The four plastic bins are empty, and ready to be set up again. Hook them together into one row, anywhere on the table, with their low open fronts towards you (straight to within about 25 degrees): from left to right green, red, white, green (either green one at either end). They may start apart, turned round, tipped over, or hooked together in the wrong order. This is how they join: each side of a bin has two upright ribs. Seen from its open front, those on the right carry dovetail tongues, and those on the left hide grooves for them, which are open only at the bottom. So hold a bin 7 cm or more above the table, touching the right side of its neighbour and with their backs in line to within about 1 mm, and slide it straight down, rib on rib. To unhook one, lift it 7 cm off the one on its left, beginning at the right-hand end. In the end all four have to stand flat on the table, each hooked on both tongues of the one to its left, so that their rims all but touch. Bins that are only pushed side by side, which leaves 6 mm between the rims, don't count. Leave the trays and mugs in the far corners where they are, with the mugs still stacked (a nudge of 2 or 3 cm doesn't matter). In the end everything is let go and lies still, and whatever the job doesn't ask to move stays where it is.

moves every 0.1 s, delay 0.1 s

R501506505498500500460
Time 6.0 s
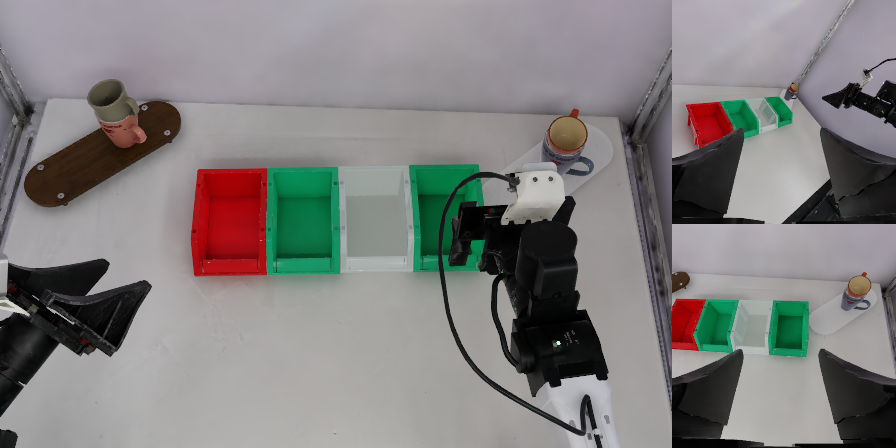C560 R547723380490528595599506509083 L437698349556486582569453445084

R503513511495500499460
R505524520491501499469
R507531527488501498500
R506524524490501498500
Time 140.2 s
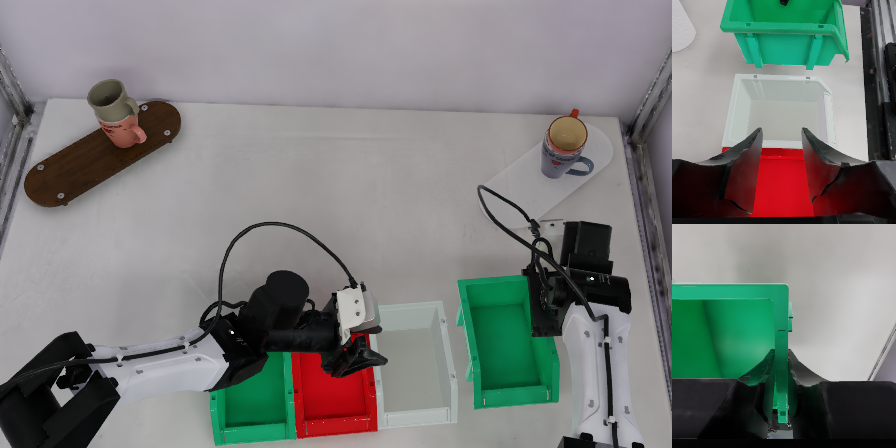C560 R572771362498591542600499506010 L515770355594533511512499401041

R501497504
R501496504
R501497504
R501497503
R500499502
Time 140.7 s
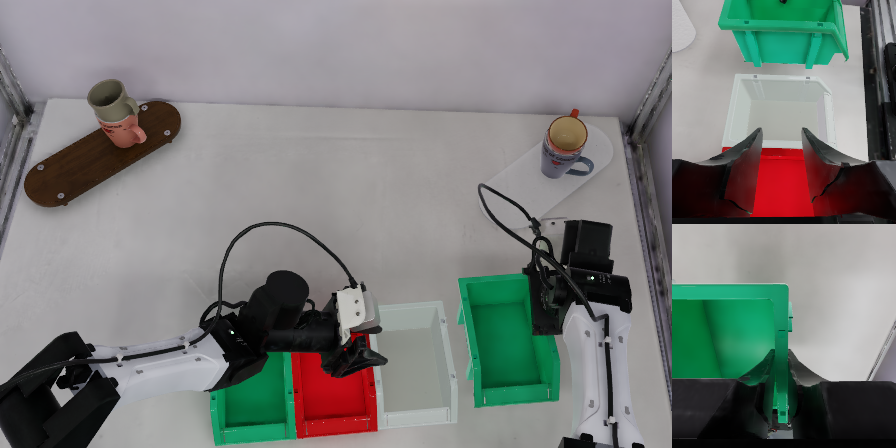C560 R572770363498590543600499506010 L515770355594533511512499401041

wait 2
R497500501500499500491
R494500502
R492500502
R490501502500498501491
R491503501
R491504501
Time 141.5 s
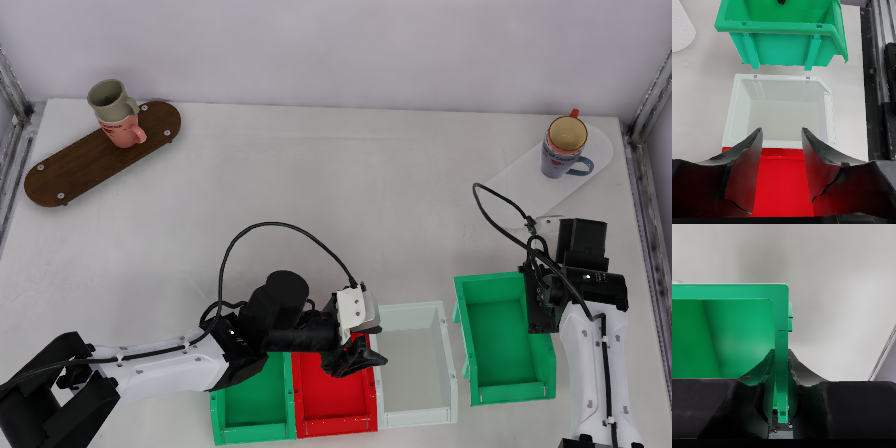C560 R570770363498590543600499507010 L515770355594533511512499401041

R491505500
R492505500
R495505500
R498505500
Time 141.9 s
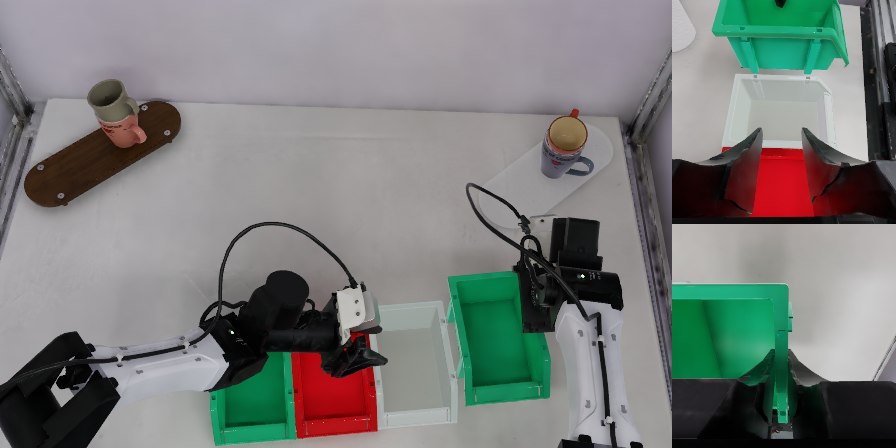C560 R568770364497590543600500508010 L515770355594533511512499401041

R499505500
R498505500
R498505500
R498505499
R499505498
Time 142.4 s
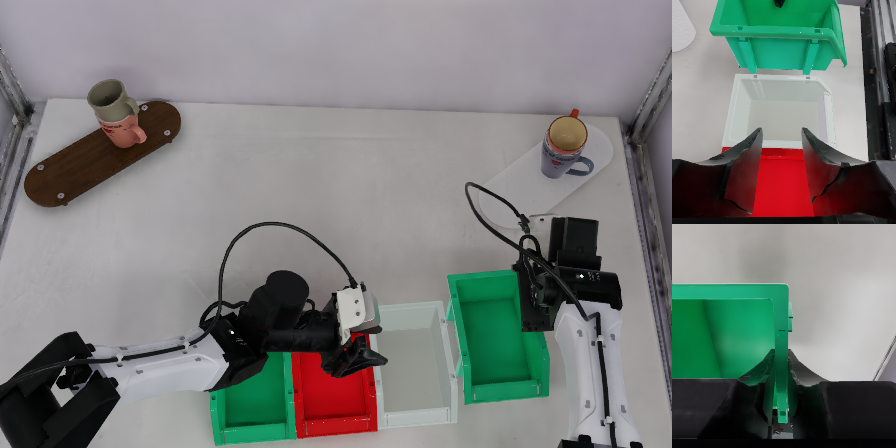C560 R568769364497590544600500508010 L515770355594533511512499401041

R500505497
R500503498
hold
hold
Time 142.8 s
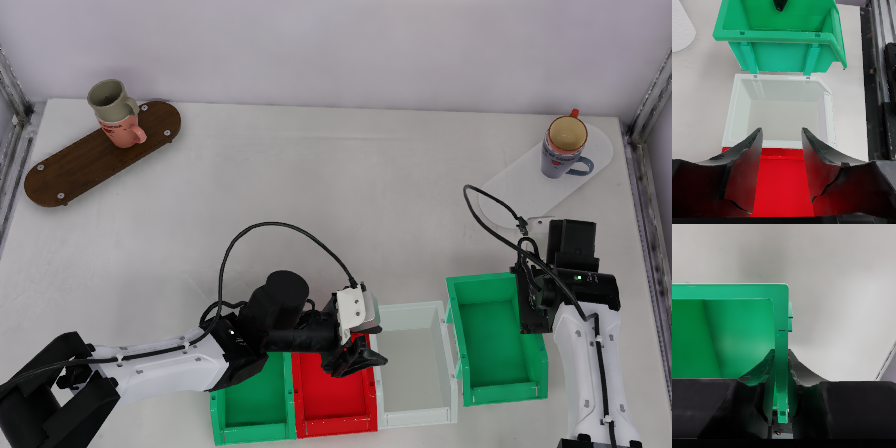C560 R568771364497590543600500508010 L515770355594533511512499401041

hold
hold
hold
R500500499
hold
R499500498
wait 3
R500498500
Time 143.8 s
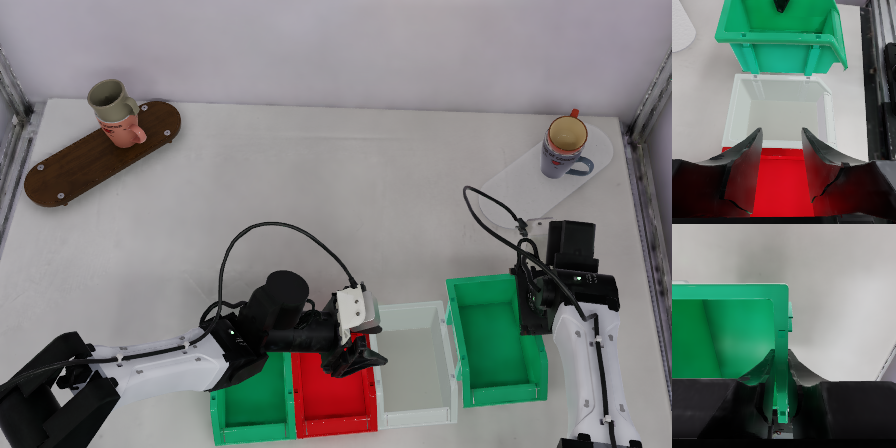C560 R568771363497590543600500508010 L515770355594533511512499401041

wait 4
R500502500499500501491
R500504500
R500506500497500501491
R500508500497500501491
R500510500496500501491
R500512500495500501491
R500511500495500501491
R500510500496500501491
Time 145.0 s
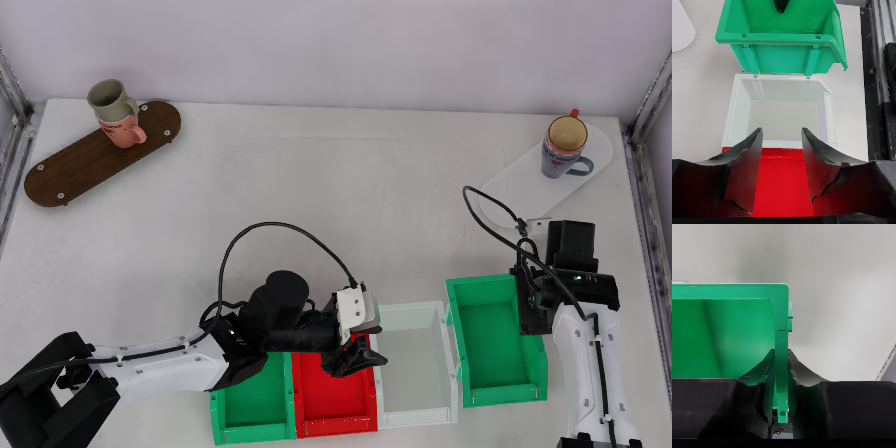C560 R568772363497591541600500508010 L515770355594533511512499401041

R500507500497500501491
R500506500
R500506500
R500506500
R500505500
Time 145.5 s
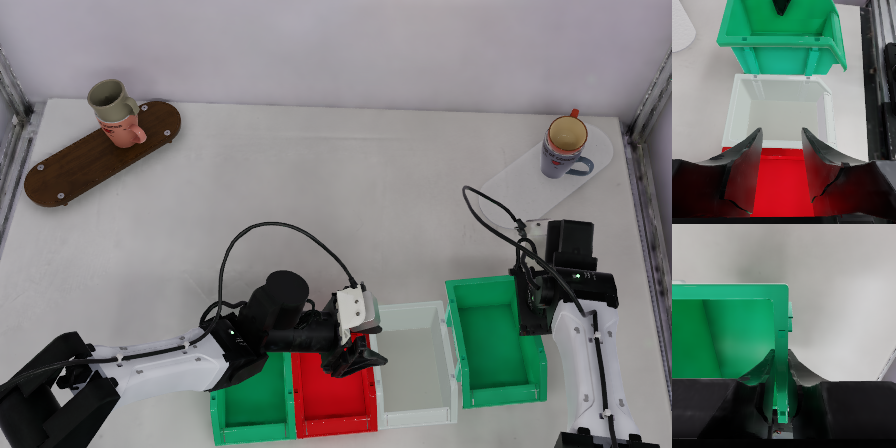C560 R568773363497591541600500508010 L515770355594533511512499401041

R500503500
hold
hold
hold
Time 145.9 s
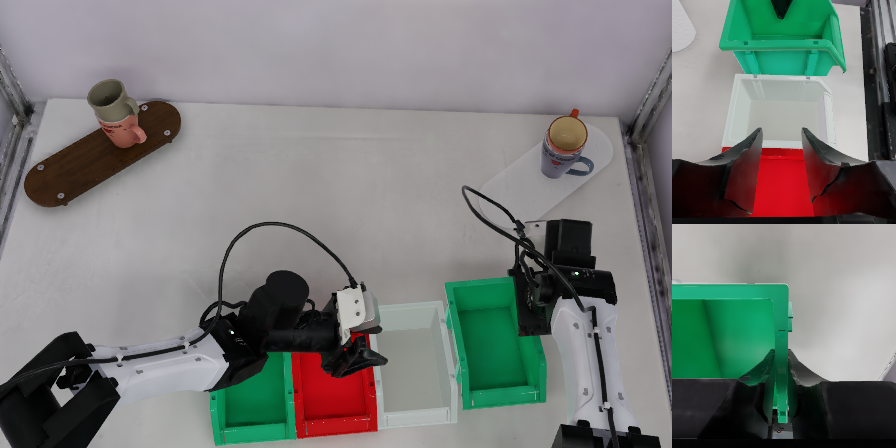C560 R568774363496592539600501508010 L515770355594533511512499401041

R501503500501500501491
R503508500502500501491
R502516500503500502491
R502523500504500503491
R502526501504500502491
R501523503505499502491
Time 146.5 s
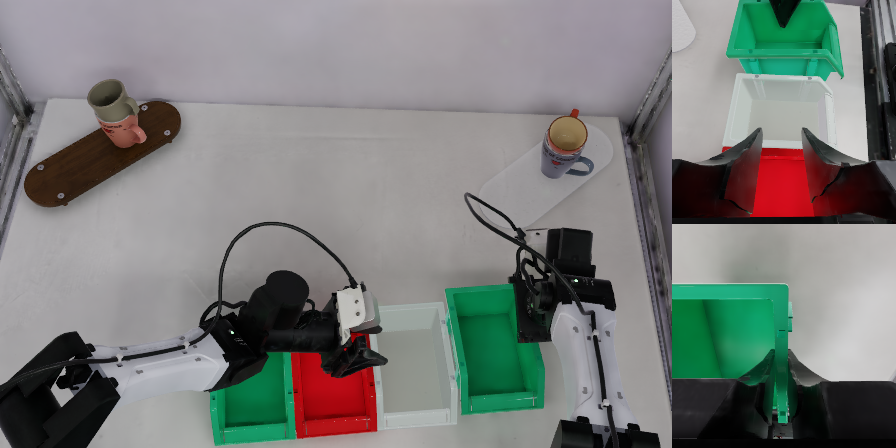C560 R568779362495592539600503507010 L515770355594533511512499401041

R501518505505499501491
R501515505505499501491
R501513506504499500491
R501512505503499500491
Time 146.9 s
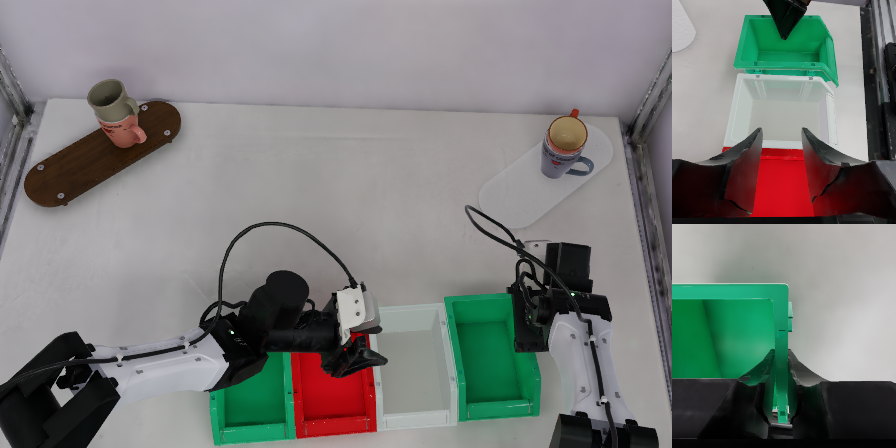C560 R568785362494591541600504506010 L515770355594533511512499401041

R501510504
R501510504
R501510503
R501510503
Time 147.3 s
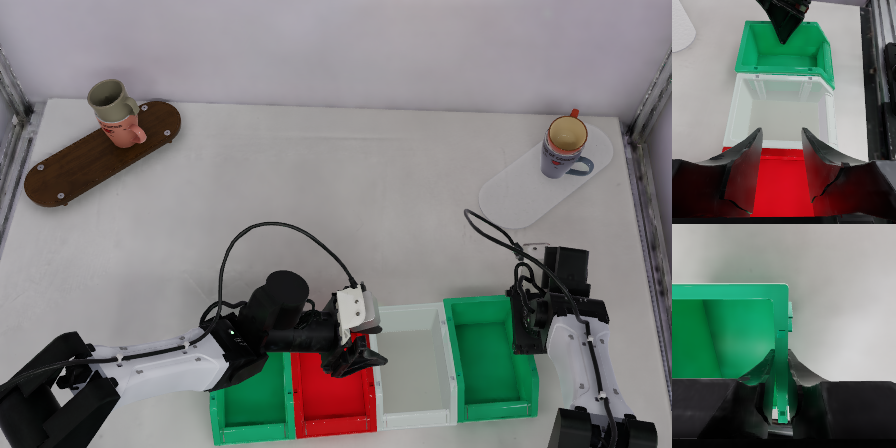C560 R568788362494591541600504507010 L515770355594533511512499401041

R501509502
R501507502
R501504502502499500533
R501504501502499500533
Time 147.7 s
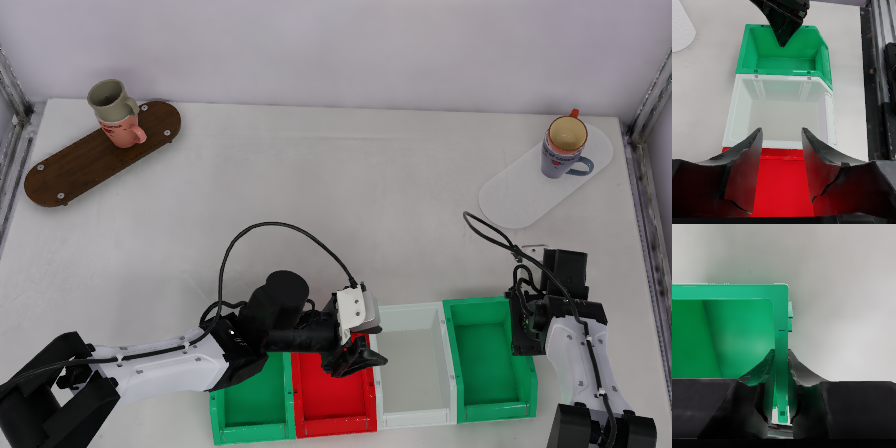C560 R568790363494591542600504507011 L515770355594533511512499401041

R501504501501499500529
R501505499
R501504498
R501503499
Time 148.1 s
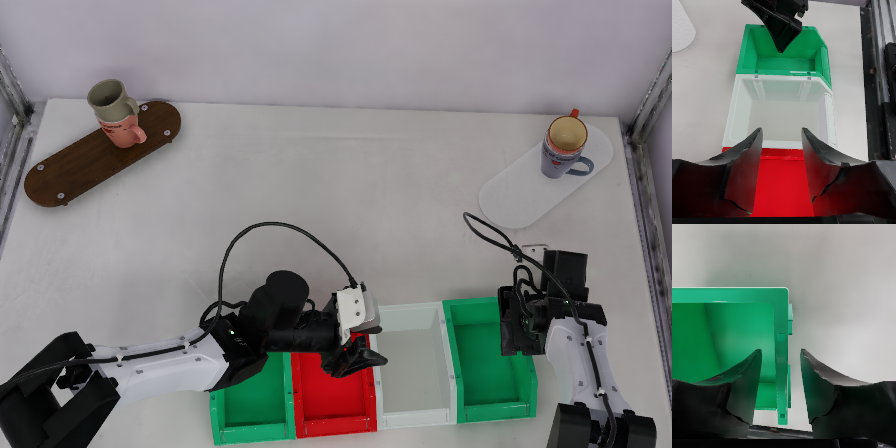C560 R568790363493590543600504507041 L515770355594533511512499401041

R501502499
hold
hold
hold
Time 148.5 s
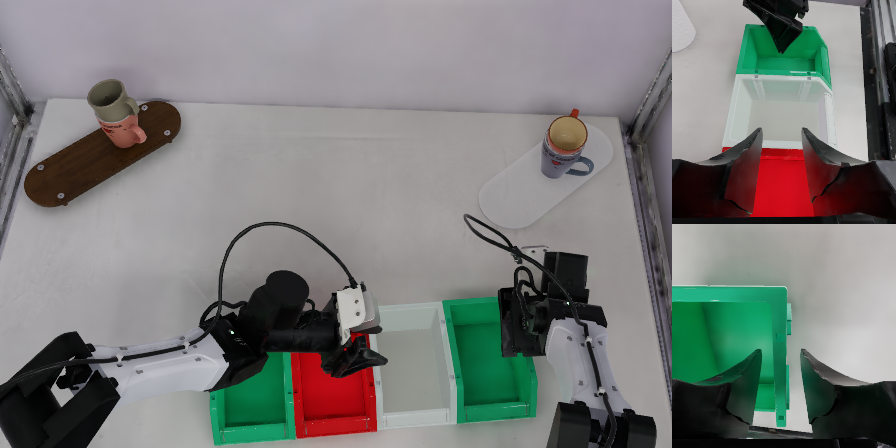C560 R568791363493590543600504508041 L515770355594533511512499401041

hold
R500494498 L496498499
R500489497 L492495497
R500477494 L483490494
R500465492 L475484491
R501452492 L470478490
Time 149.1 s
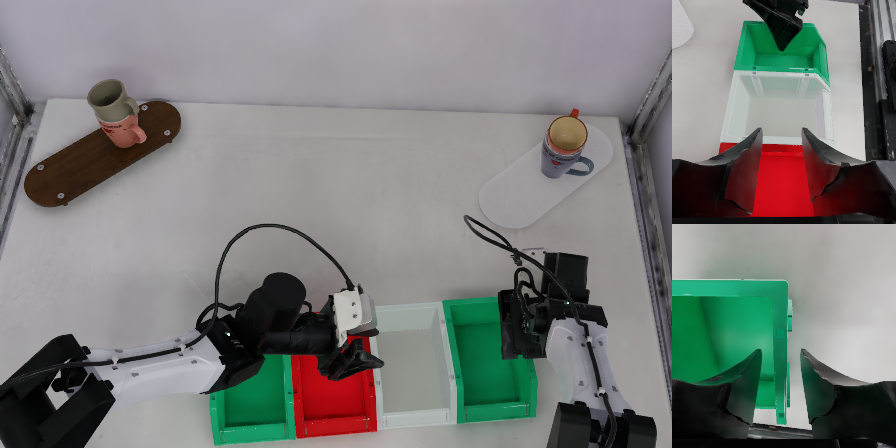C560 R568790361493591541600504508041 L513769353594533510511498401041

R501447494 L469478492
R501455492 L473485494
R500465489 L477493494
R499472488 L480499495499501503500
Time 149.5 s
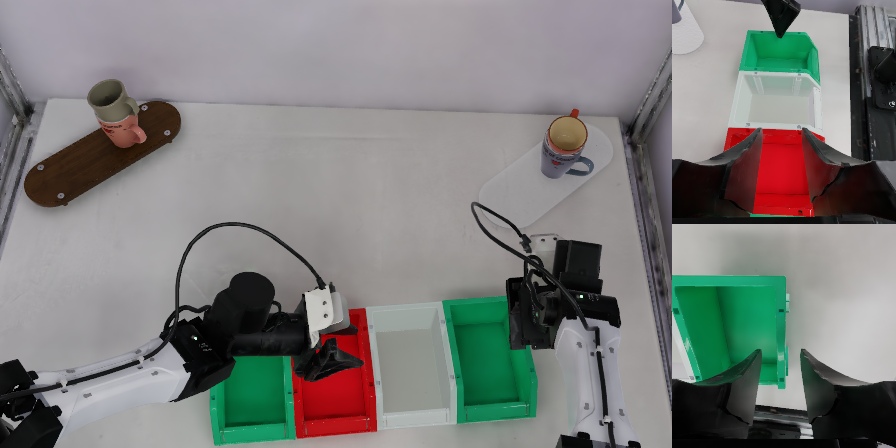C560 R569778361494590544600503508041 L505760350595530511512499401041

R499473489 L482501496499501503500
R499473492 L484499497
R499474494 L486499498
R500479495 L490500499
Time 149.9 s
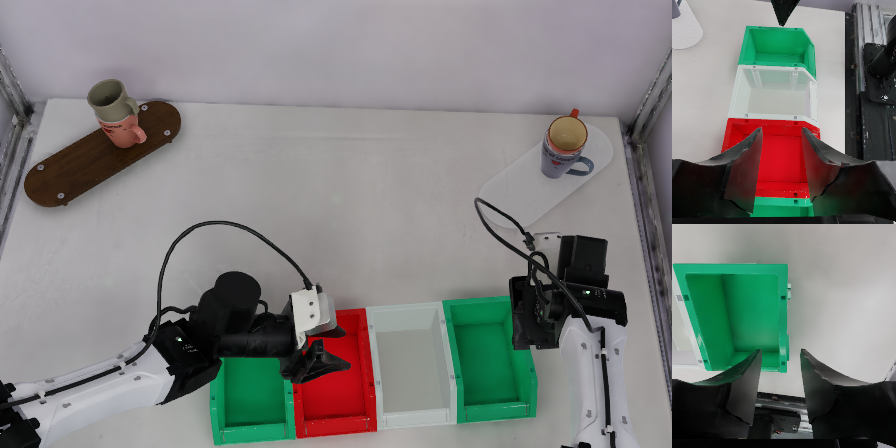C560 R569774359493591542600504508041 L501759349594531511512498401041

R500481496 L490501499
R500480496 L490501499
R500478497 L489500499
R500476498 L489498500
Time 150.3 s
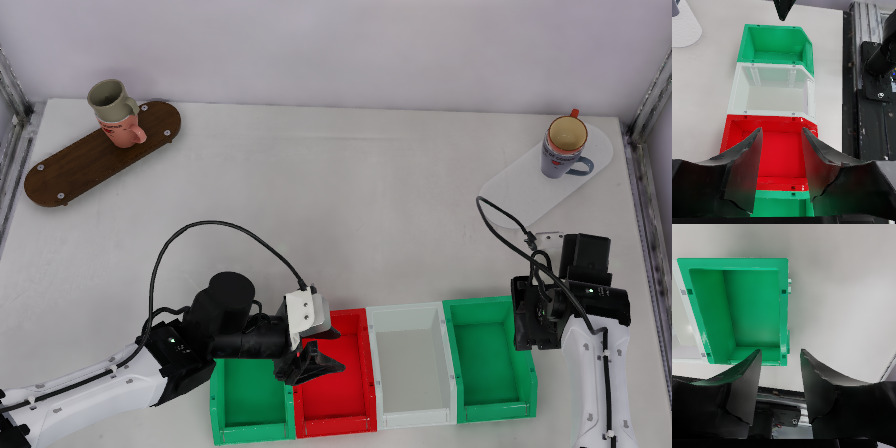C560 R569771358493591540600504508041 L499758348594532510512498401041

R500479498 L491500501
R499483498 L493502501
R499486498 L495504501
R499486499 L496504501
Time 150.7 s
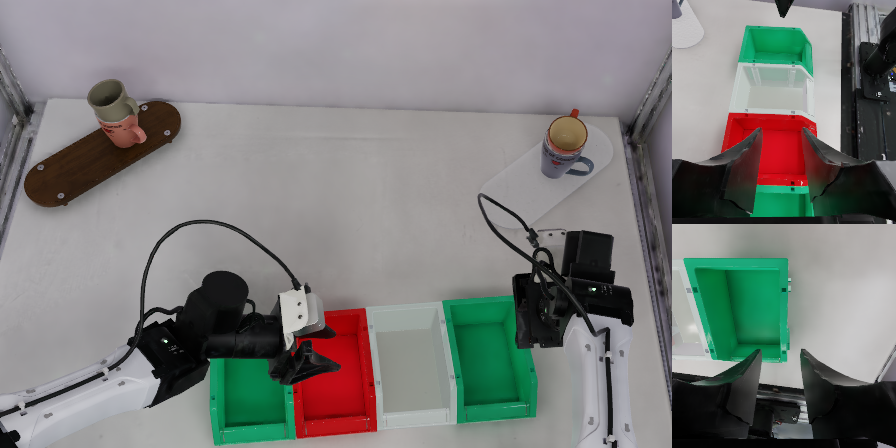C560 R569770357493591541600504508041 L498757348594532510512498401041

R500486499 L496504502
R500486500 L496503502
R500487500 L496503502
R500492500 L497502501
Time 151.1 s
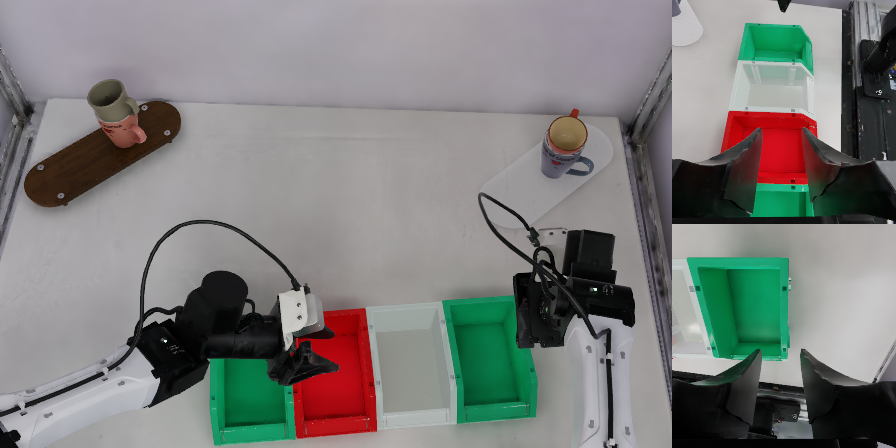C560 R569767357493590543600504508041 L497758348594532510512498401041

R499498499
hold
hold
hold
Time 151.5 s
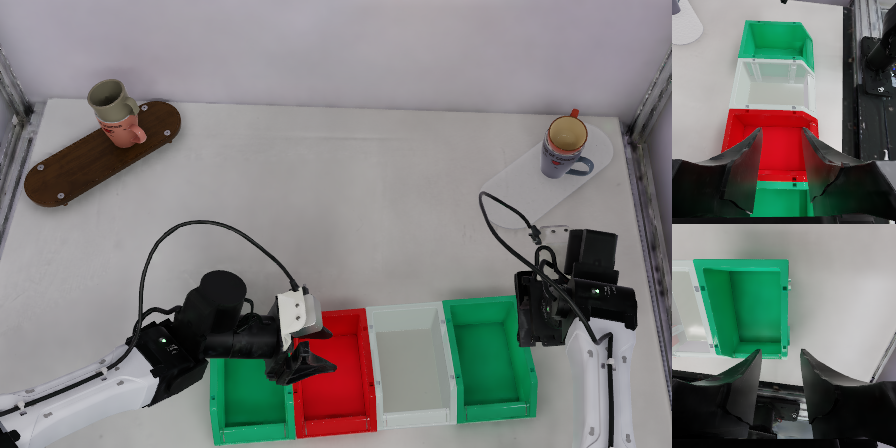C560 R569766357493590543600503508041 L497758348594533510511499401041

hold
hold
hold
hold
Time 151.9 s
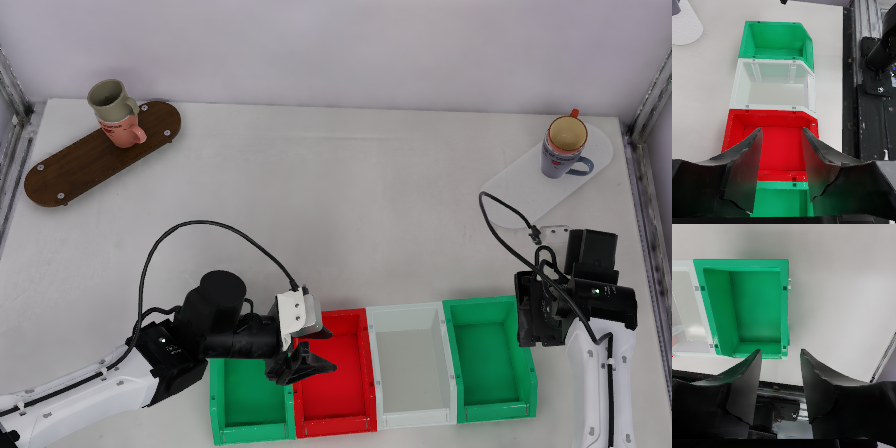C560 R569766357493590543600503508041 L497758348594533510511499401041

hold
hold
hold
hold
